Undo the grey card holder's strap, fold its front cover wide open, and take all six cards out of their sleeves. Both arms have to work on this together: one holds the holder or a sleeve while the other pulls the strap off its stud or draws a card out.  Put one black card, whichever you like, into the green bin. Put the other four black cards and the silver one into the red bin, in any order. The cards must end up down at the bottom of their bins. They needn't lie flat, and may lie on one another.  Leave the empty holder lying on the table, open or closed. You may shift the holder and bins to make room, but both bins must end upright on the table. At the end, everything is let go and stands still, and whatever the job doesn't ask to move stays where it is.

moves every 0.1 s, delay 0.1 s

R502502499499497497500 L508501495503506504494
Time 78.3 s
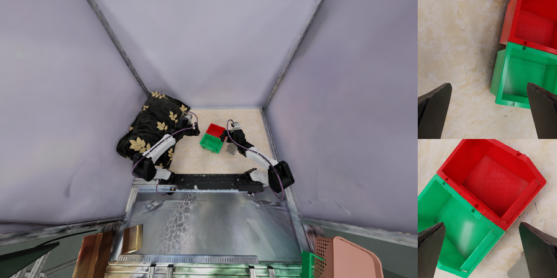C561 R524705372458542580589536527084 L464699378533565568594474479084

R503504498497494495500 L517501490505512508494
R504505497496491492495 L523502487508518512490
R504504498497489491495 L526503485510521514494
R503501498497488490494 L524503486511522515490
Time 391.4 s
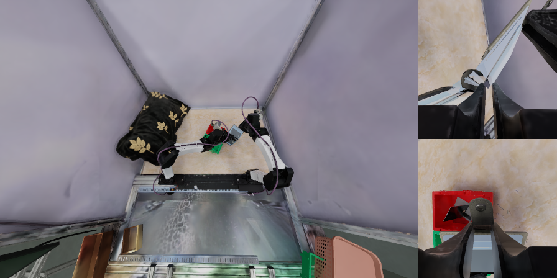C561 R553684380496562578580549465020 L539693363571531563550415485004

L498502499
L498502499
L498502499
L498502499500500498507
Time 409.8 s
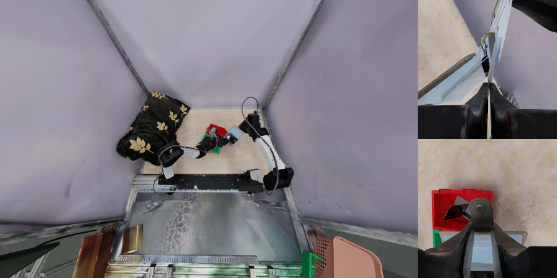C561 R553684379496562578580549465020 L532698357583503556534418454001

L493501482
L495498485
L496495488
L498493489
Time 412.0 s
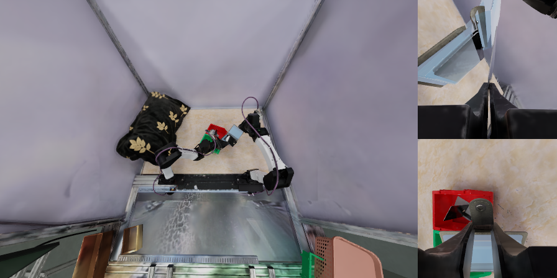C561 R553684380496562578580549465020 L528698350586505551534419452001

L466489503504504510500
L466495503503505512500
L465506499502507516500
L458511499501508519500
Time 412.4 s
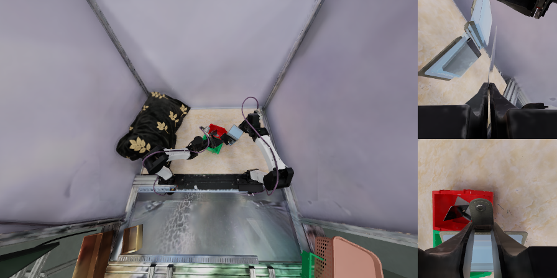C561 R553684380496562578580549465020 L517690351587507548536425445001

L453508506503509521500
L456508509504512524500
L468515518504514527500
L480515525504515528500
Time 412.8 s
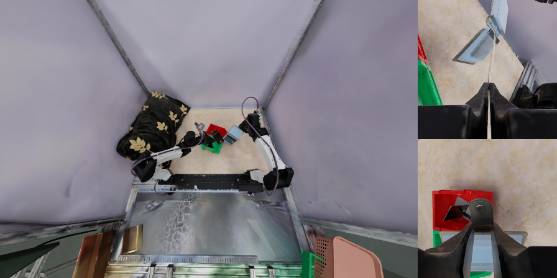C561 R553684380496562578580549465020 L503689356587521544546436439001

L492518531504516527500
L498527534503516528500
L498529524501512523500
L497528525501512522500
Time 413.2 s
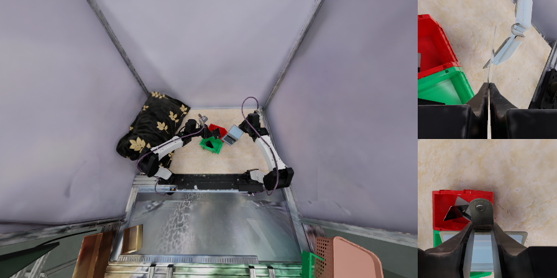C561 R553684380496562578580549465020 L503691368586538535551452429001

L497523528502512522500
L498515527502509517500
L497518532503509519500
L495522530502510522500
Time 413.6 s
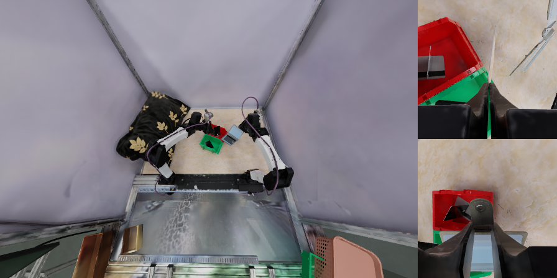C561 R553684380496562578580549465020 L504695375581550530551464422001

L496517527502508518500
L494520532503508520500
L489525532502508523500
L491520529501506519500
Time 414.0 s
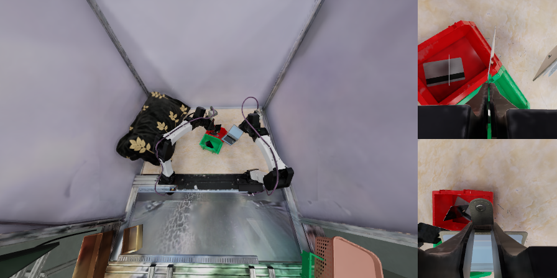C561 R553684380496562578580549465020 L506696385576561525547476415001

L490528527501505518500
L486538519499505518500
L488544517499503515500
L490548514499502511500
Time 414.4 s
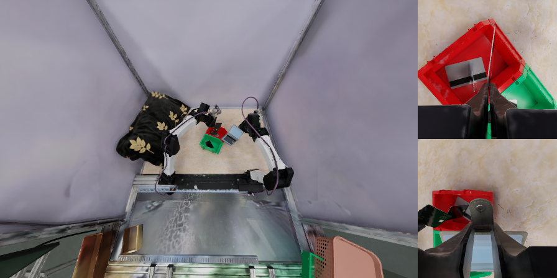C561 R553684380496562578580549465020 L507703393569569523544486411001

L488546506498500508500
L490540505498499505500
L493535508500499503500
L495530510
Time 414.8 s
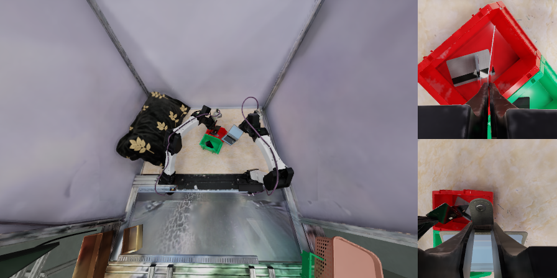C561 R553684380496562578580549465020 L505713392565573520543487411001

L495528510
L495524509
L495522509499498502500
L495522508499497502500
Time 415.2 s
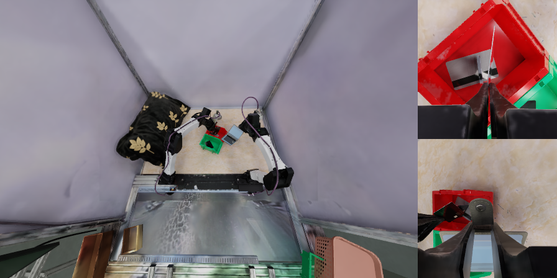C561 R553684380496562578580549465020 L505717393565573521542488410001

L495522508499497502500
L494523507498497502500
L494522506498498502500
L494519506498498502500
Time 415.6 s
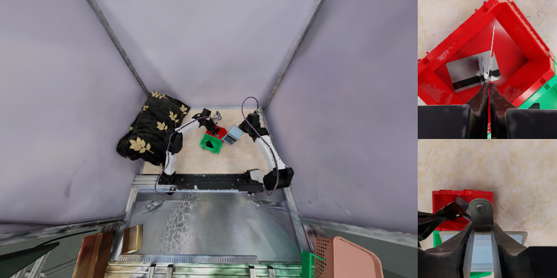C561 R553684380496562578580549465020 L505719394565573522542489410001

L494519504498498502500
L493519504497498502500
L493519503497498502500
L492519502496498503500
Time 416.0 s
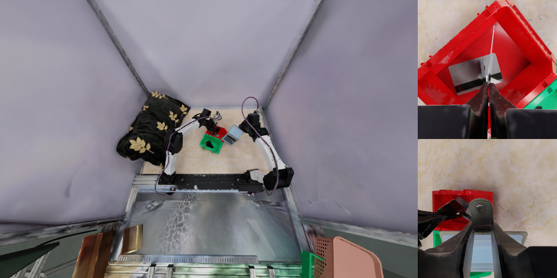C561 R553684380496562578580549465020 L505719394566572523542490410001

L492519502496498503500
L492518501496498503500
L493518499496498503500
L495518497495499504500
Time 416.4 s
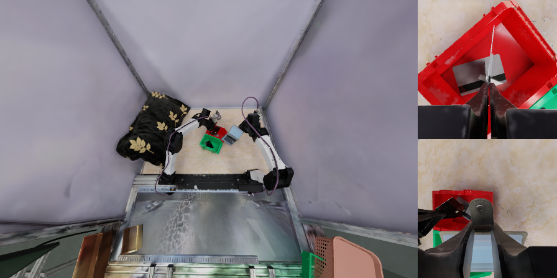C561 R553684380496562578580549465020 L505719396566571524543490410001

L495517495495499504500
L495517495495499504500
L496517494495499504500
L496517494495499504500
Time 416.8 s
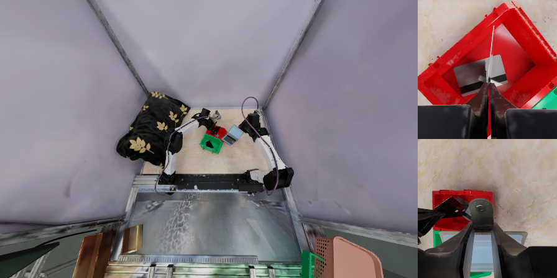C561 R553684380496562578580549465020 L505719396567571524543490410001

L496517494496499504500
L495517494496499504500
L495517494496499505500
L495517494495499505500
L495517493495499505500
L496516493495499504500
L495506492495499504500
L494495492495499504500
L494485491495499504500
L493475491495499504500
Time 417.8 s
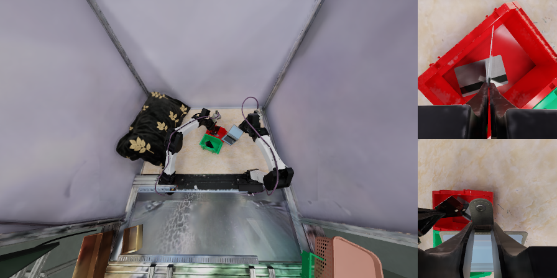C561 R553684380496562578580549465020 L504719397566571524543489411001

L493476491496499503500
L496477493
L499477497
L501477499
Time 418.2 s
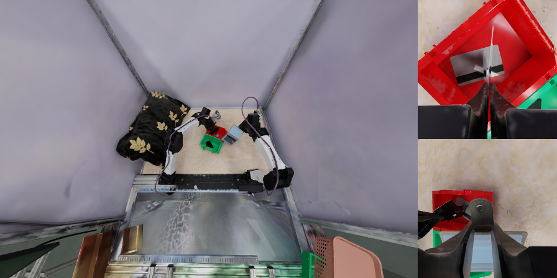C561 R553684380496562578580549465020 L502719394562575520545487411001

L501477500
L501477500
L502478501503500498500
L504478503504500497500
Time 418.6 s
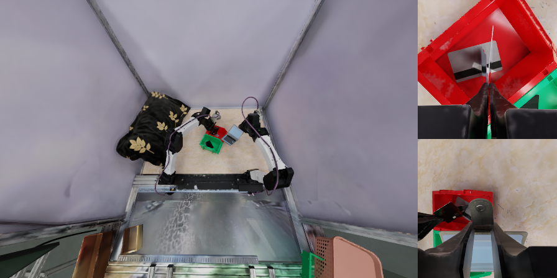C561 R553684380496562578580549465020 L501719393561577518545485412001

L505479505505500496500
L505481505505500496500
L504484503504500497500
L504485503504501497500
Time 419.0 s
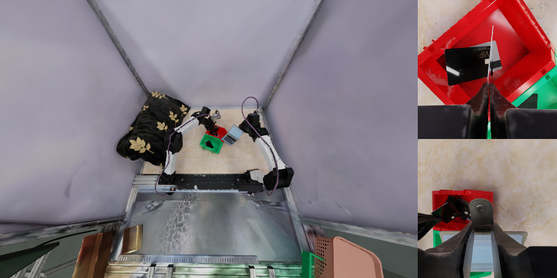C561 R553684380496562578580549465020 L502716394561576519545486412000

L504488503503501497500
L503493502502500498500
L503499501
L502501501
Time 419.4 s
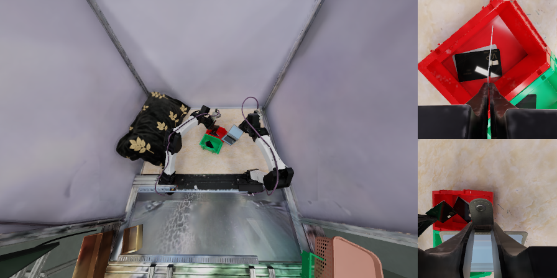C561 R553684380496562578580549465020 L502713394563575522545488411000

L501502500
L501503499
L501503499
L500503499
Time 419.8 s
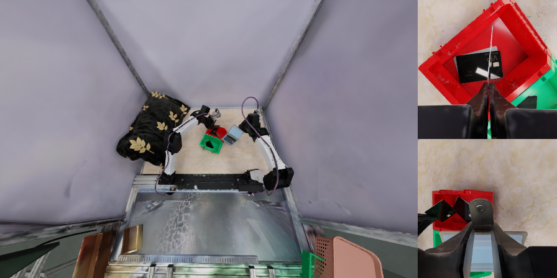C561 R553684380496562578580549465020 L502713395563574522545488411000

L500503499
L500504499
L500503498
L500503499
L500511498495496499500
L500517497491491498500
L499524496488488496500
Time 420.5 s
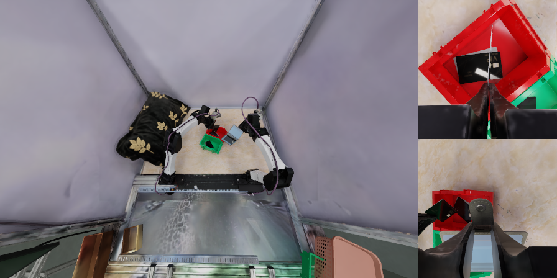C561 R553684380496562578580549465020 L503713395564574523547486413000

L499528495486486496500
L499523497489489497500
L499518501492491497500
L499517502495494498500
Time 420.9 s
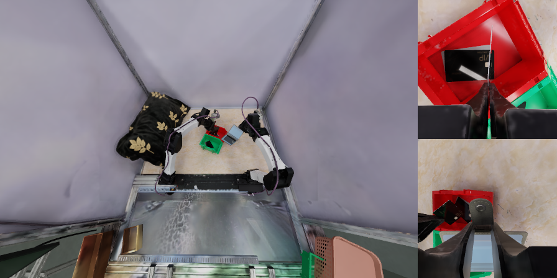C561 R553684380496562578580549465020 L503718393564574522555476420000

L497521501495495499500
L497520500495497500500
L497519501496498500500
L497520502497499501500
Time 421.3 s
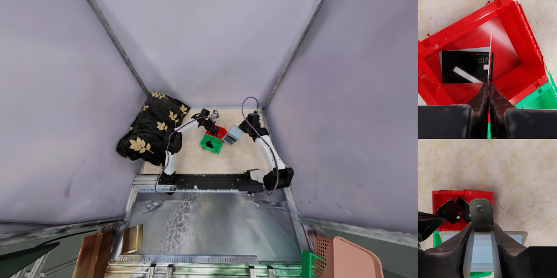C561 R553684380496562578580549465020 L504720393564573523557474423000

L496523501497499501500
L495526500497499502500
L495525499496499502500
L495522500497499502500
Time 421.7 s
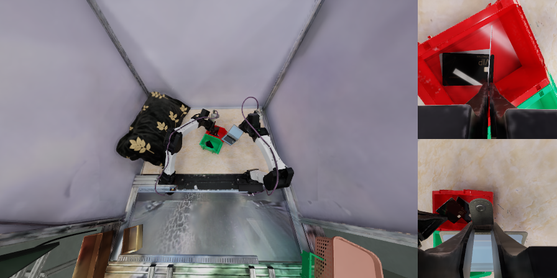C561 R553684380496562578580549465020 L504721393565573523557473423000

L496520501497499502500
L495520500497499502500
L495520500496499502500
L495520499496500503500
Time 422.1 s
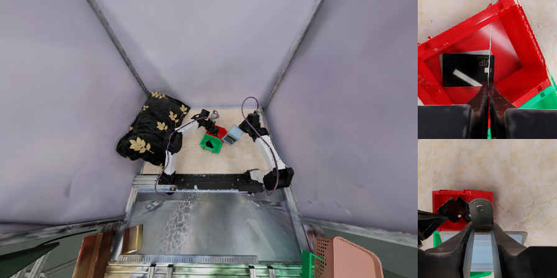C561 R553684380496562578580549465020 L504721393565572524558474423000

L495518499496500502500
L496513499497500502500
L498505498
hold
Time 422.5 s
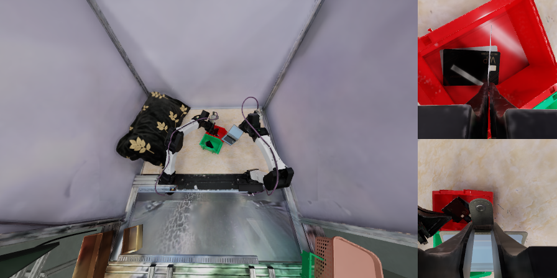C561 R553684380496562578580549465020 L502726394563574522559472424000

L501499498
L501499498
L500499498
L500499498
L500499498
L500499499
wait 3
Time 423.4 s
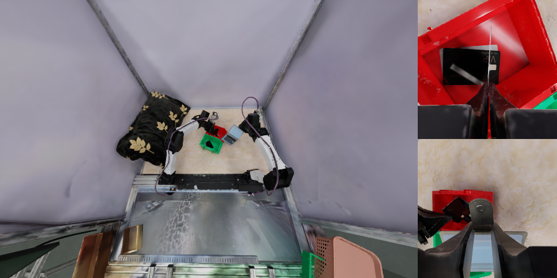C561 R553684380496562578580549465020 L502726393563575521559472424000

L501498500
L501498500
L501498501
L501498501501500500516
L501498501501500500516
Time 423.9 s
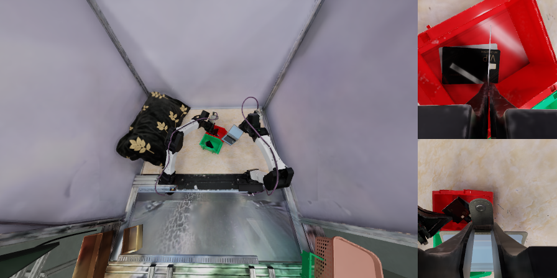C561 R553684380496562578580549465020 L502726393563575521559472424001

L501498501501500500514
L500498502
L500498502
L500498502
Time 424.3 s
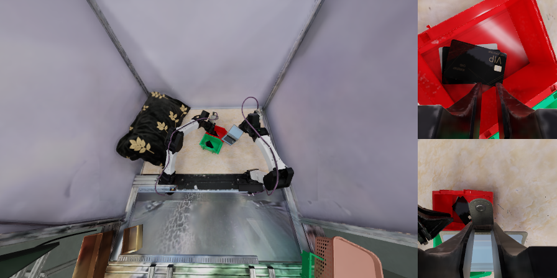C561 R553684380496562578580549465020 L502726393563575521559472424015

L500498501
L500498501
L500498501
L500483501
L500468501
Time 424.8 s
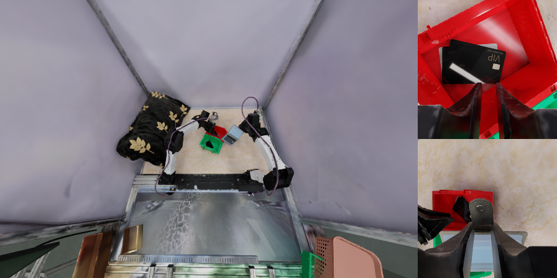C561 R553684380496562578580549465020 L502726393563575521559472424015

L500454501
L499460500
R500501501498499501490 L495461488
R500503502497498501490 L492462477
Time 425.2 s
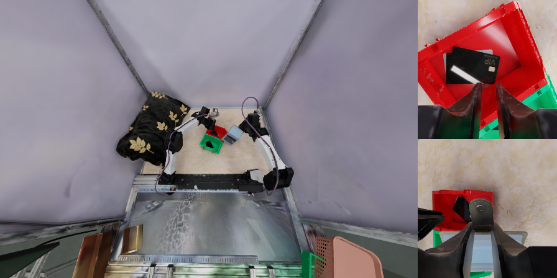C561 R553684380496562578580549465020 L503716395564574522559472424015

R499504503496498502490 L491457471
R497503504495496503490 L493455465499499498500
R497499504496496503490 L495460459498498496500
R496497503497495503490 L495474461496497496500
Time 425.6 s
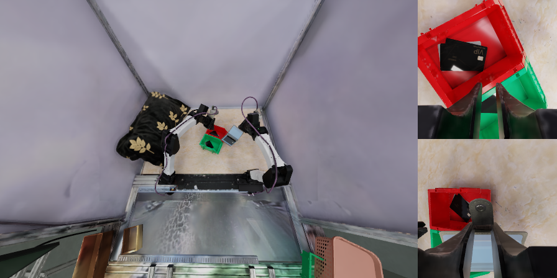C561 R553686381495566575579548463020 L501703387565572523558472423015

R496499503496495503490 L499485463491495491500
R495501503495494503490 L504490466488494486500
R496502504494493503490 L509493466485493480500
R495503503493492503490 L514488468486492476500
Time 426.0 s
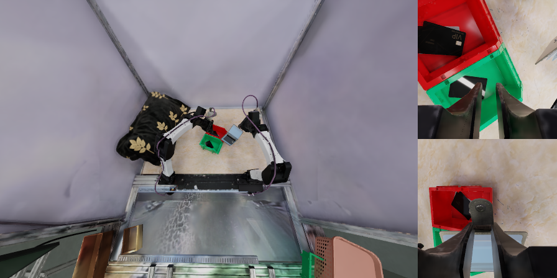C561 R553687383491569572578549462020 L499701376569570519559461429015

R495501500495493502490 L518481471487491472500
R495499498497494501490 L520477473488491471500
R496497497499496501490 L521475473488491470505
R497496498500496500490 L522475473488492469505
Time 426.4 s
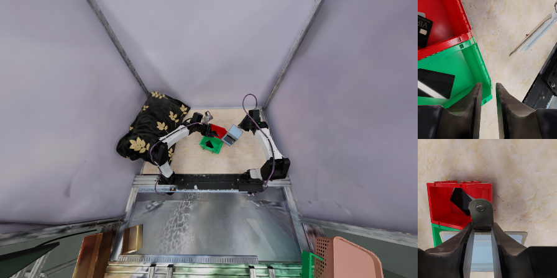C561 R553688383488572568579549462020 L502700366580557518555440442016

R497496499500497500490 L522477473489492470505
R497495499500497500490 L523478474490493471500
R498496499 L527486479493494476500
R499498499 L530492483495496480500
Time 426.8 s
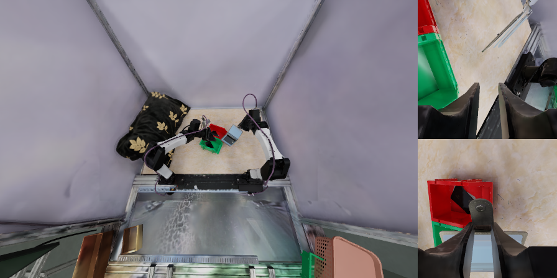C561 R552687383487572568579549464020 L507700357590540518544422455021

L525493491498497485500
L521500498500497490500
L518508503500496494500
L516515502500496497500
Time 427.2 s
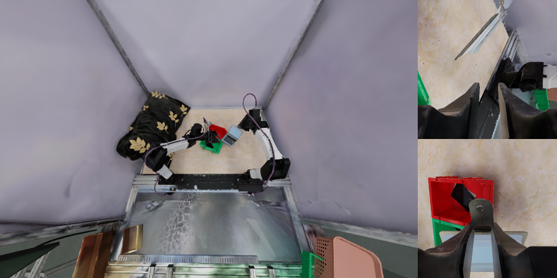C561 R552687382486572568580549465020 L514697354594530518535417456021

L514518500499497499500
L509513501500497499500
L508509505500497499500
L508506507500497499500
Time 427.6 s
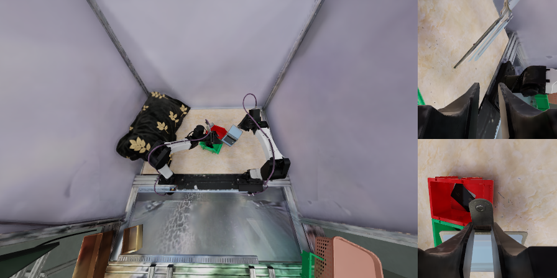C561 R552687382486572568580549465020 L517700354594530519535417456021

L508506507
L509502508
L511497510501498498500
L511494510502498497500
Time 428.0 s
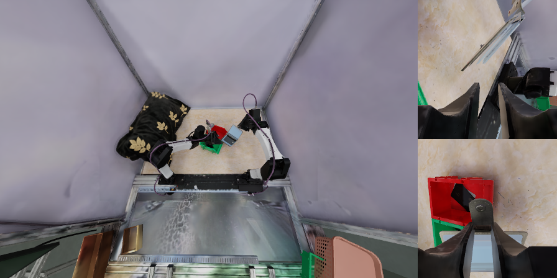C561 R552687382486572568580549465020 L518702355593531519536417457021

L509496508501498498500
L506499505
L506499504
L505499504
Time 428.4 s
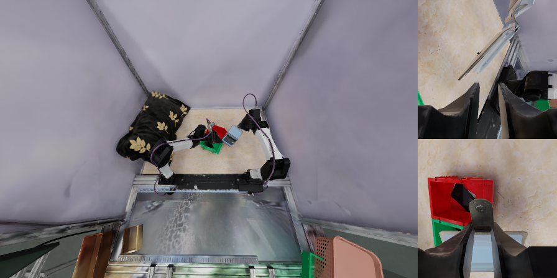C561 R552687382486572568580549465020 L519701356593530519535417457021

L505500504
L504500504
L503499503
L502497502
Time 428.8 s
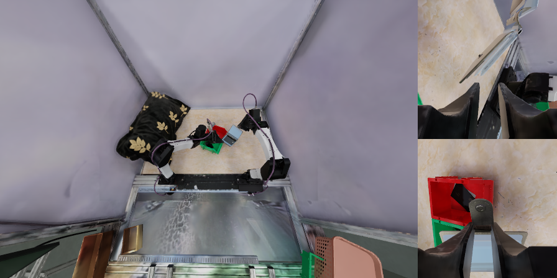C561 R552687382486572568580549465020 L520702356593530520536417458021

L501496501
L501497500
hold
hold
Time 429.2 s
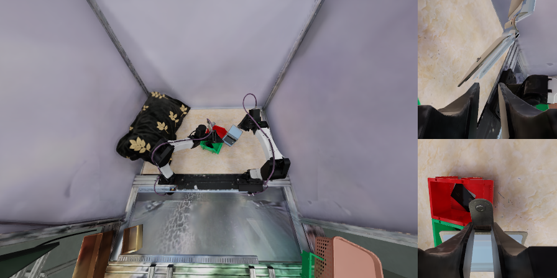C561 R552687382486572568580549465020 L520701357593529521535417457021

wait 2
L499501501
L499502501
L499502502
L499503503
L500503503
L500503504
L500503503
L499502503
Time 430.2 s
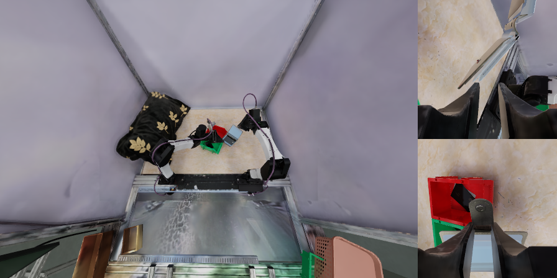C561 R552687382486572568580549465020 L521701357593529521535417457021

L499502502
L498502502
L498503501
L498503501
L499502499
hold
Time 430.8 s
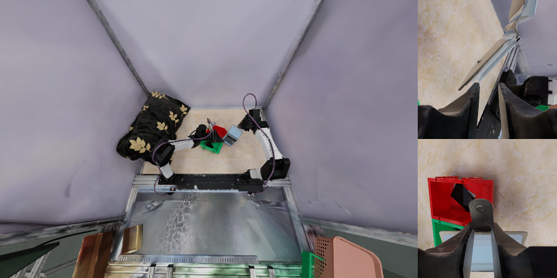C561 R552687382486572568580549465020 L521702357593529521535417457021

hold
hold
hold
hold
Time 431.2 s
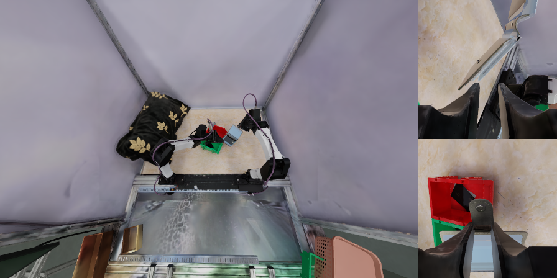C561 R552687382486572568580549465020 L521702357594529520535417457021

hold
L499502501
L499502502
L499503503
L499504504
L499503504
L499502503
L499500502
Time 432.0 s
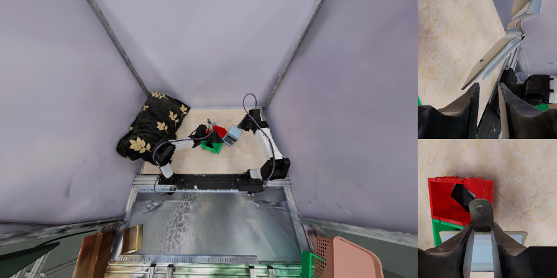C561 R552687383486572568580549465020 L521703357594529520535417457021

L500499502
L500500502
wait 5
L501499501
L502498502
L503497503
L503496504
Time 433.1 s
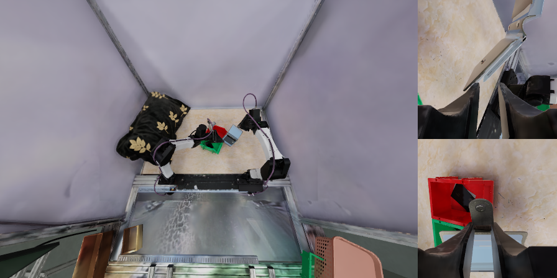C561 R552687383486572568580549465020 L521703358594529520535417457021

L503495503
R498501499 L503494502
R499502498 L503494501
R499503498 L504494501
